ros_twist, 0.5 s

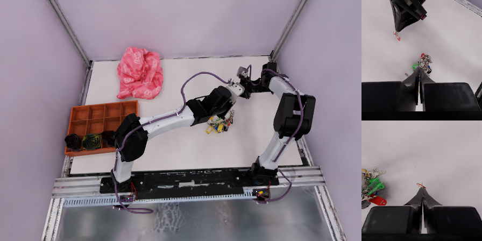R 411 -246 108, 31 82 -49, 94 -35 2, 2. L 279 -178 182, 51 -68 -52, -80 -60 1, 2. Camera -177 47 947, 47 -2 -89, -5 -100 0

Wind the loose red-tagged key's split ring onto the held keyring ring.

right_twist: {linear: {x: 0.000, y: 0.000, z: 0.000}, angular: {x: 0.00, y: 0.00, z: 0.00}}
right_gripper: {position: 0.000}
left_twist: {linear: {x: 0.049, y: 0.000, z: -0.022}, angular: {x: -0.10, y: 0.08, z: 0.24}}
left_gripper: {position: 0.000}
